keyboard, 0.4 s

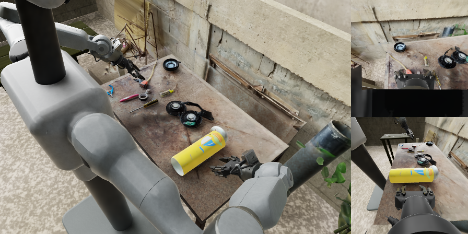R 168 844 493, -42 71 57, 80 0 60, 59. L -188 822 1050, 59 77 25, 42 -3 -91, 89. Camera 926, 0 75 66, 100 0 0

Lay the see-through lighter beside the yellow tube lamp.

L> d67 f29 s19 k2 q2 j6
